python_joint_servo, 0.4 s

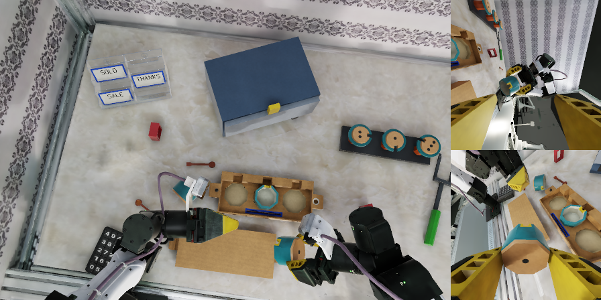R joints 31 70 48 -39 -42 -16, 181 -70 160, -2 76 -65, 85 -33 -42, 58. L joints -19 81 16 74 64 -94, 219 72 203, 12 -99 5, -7 4 100, 81. Camera 188 83 946, 24 3 -97, 13 -99 0
right.servo_j([0.536, 1.216, 0.840, -0.685, -0.739, -0.285])
right.gripper.move(0.058)
left.servo_j([-0.333, 1.415, 0.274, 1.289, 1.123, -1.640])
left.gripper.move(0.081)

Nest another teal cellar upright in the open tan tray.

right.servo_j([0.503, 1.196, 0.704, 0.004, -1.030, 0.193])
right.gripper.move(0.017)
left.gripper.move(0.082)
